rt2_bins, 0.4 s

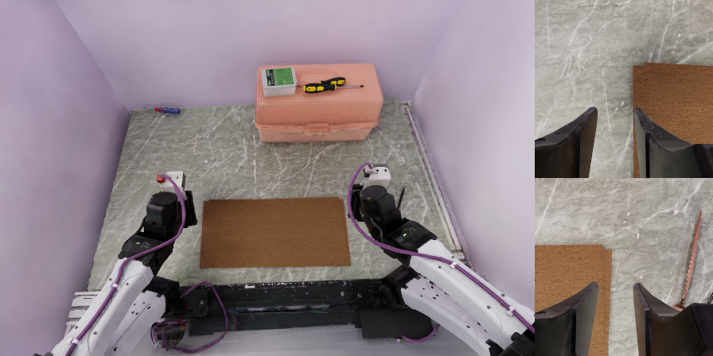R 247 -237 121, 82 -3 -57, -3 -100 1, 34. L 249 267 116, 81 1 -59, 1 -100 1, 36. Camera -82 22 875, 48 0 -88, -3 -100 -2

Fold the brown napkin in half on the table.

0 128 128 128 128 127 129 151 128 128 129 128 128 127 151
